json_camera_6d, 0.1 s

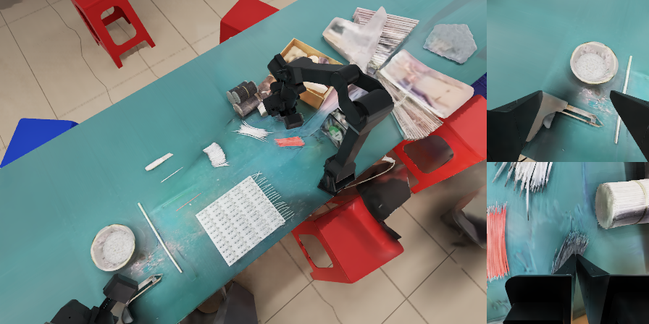R 153 -184 866, 0 31 95, -29 -91 30, 0. L -344 337 546, -49 -5 87, 55 -80 26, 86. Camera 785, -1 -32 -95
{"right": {"position": [0.153, -0.184, 0.866], "rotation": [-0.958, 0.274, -0.088, -0.288, -0.910, 0.300], "gripper": 0.000}, "left": {"position": [-0.344, 0.337, 0.546], "rotation": [-0.683, -0.603, -0.414, 0.545, -0.797, 0.261], "gripper": 0.086}}

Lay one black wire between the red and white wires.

{"right": {"position": [0.153, -0.184, 0.866], "rotation": [-0.958, 0.274, -0.088, -0.288, -0.909, 0.300], "gripper": 0.000}, "left": {"position": [-0.344, 0.337, 0.546], "rotation": [-0.683, -0.601, -0.414, 0.544, -0.798, 0.261], "gripper": 0.086}}
